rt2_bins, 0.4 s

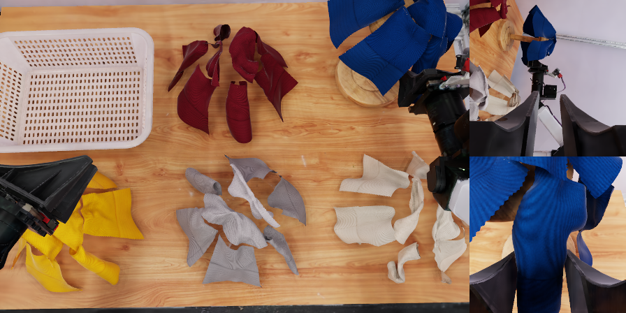R 504 -347 162, 99 9 -14, 8 -99 -7, 48. L 278 194 351, 86 -46 -22, 20 -10 98, 23. Camera 149 1 823, 28 0 -96, -2 -100 0

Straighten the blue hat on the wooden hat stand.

0 128 129 128 128 128 128 117 128 128 128 128 128 128 184
